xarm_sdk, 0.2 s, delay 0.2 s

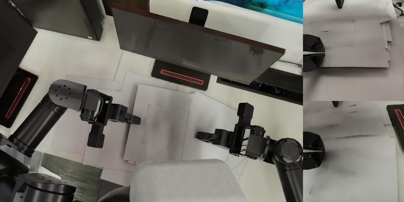R 285 -90 26, 3 59 -81, -4 -81 -59, 0. L 288 137 28, 0 -58 -82, 0 82 -58, 0. Camera 146 54 1129, 21 5 -98, 22 -98 0
right.set_servo_cartesian([284.9, -89.8, 26.2, -144.0, -0.1, -3.0])
right.set_gripper_position(0)
left.set_servo_cartesian([288.0, 136.9, 27.7, -144.8, 0.2, -179.8])
left.set_gripper_position(0)

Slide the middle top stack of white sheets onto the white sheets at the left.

right.set_servo_cartesian([284.0, -91.8, 29.1, -144.5, 0.0, -3.0])
left.set_servo_cartesian([287.9, 136.8, 33.0, -144.7, 0.1, -179.9])
